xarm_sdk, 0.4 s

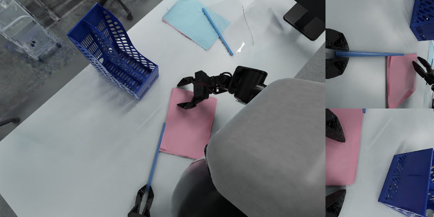R 367 -55 4, 31 70 -64, 90 -44 -5, 92. L 37 238 17, 64 -52 -57, -63 -77 0, 12. Camera 158 112 860, 20 -9 -98, -41 -91 0
right.set_servo_cartesian([367.1, -55.1, 4.2, -175.9, -49.8, 60.7])
right.set_gripper_position(850)
left.set_servo_cartesian([36.9, 238.0, 17.5, 179.8, -55.3, -39.0])
left.set_gripper_position(110)

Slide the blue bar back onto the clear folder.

right.set_servo_cartesian([367.2, -54.9, 4.2, -175.8, -49.8, 60.7])
right.set_gripper_position(849)
left.set_servo_cartesian([42.0, 232.3, 16.9, 180.1, -54.6, -38.8])
left.set_gripper_position(0)
